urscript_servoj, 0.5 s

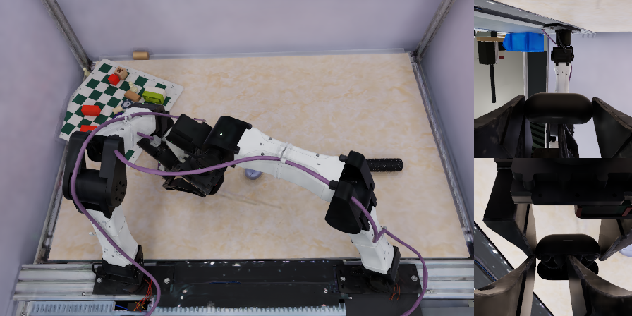R joints 64 119 118 -64 1 5, 203 117 156, 15 37 -92, 86 -50 -6, 33. L joints -10 108 71 -78 50 -59, 220 114 127, -42 -69 -58, 86 -51 -3, 69. Camera -156 10 960, 47 3 -88, 0 -100 -4
servoj([1.1244, 2.0838, 2.0592, -1.1228, 0.0163, 0.0860]) # right
rq_move(158) # right
servoj([-0.1803, 1.8797, 1.2374, -1.3697, 0.8662, -1.0317]) # left
rq_move(53) # left

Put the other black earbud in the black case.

servoj([1.1255, 1.8611, 1.8893, -1.0617, 0.0315, 0.0768]) # right
rq_move(175) # right
rq_move(174) # left
